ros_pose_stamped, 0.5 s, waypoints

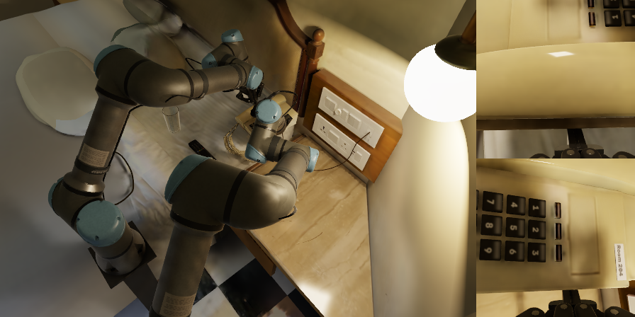R 714 266 364, 52 25 -82, 86 -13 50, 1. L 740 441 360, 11 -36 -92, -98 13 -17, 0. Camera 21 -315 1318, 39 48 -79, 77 -64 0
right_pose: {position: {x: 0.7143, y: 0.2662, z: 0.3636}, orientation: {x: 0.695, y: 0.654, z: 0.288, w: 0.089}}
right_gripper: {position: 0.0006}
left_pose: {position: {x: 0.7397, y: 0.4408, z: 0.3601}, orientation: {x: 0.634, y: -0.749, z: 0.178, w: 0.076}}
left_gripper: {position: 0.0002}

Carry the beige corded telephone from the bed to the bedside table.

right_pose: {position: {x: 0.7009, y: 0.1525, z: 0.3456}, orientation: {x: 0.693, y: 0.654, z: 0.290, w: 0.087}}
right_gripper: {position: 0.0003}
left_pose: {position: {x: 0.7276, y: 0.3243, z: 0.3414}, orientation: {x: 0.632, y: -0.750, z: 0.180, w: 0.076}}
left_gripper: {position: 0.0000}
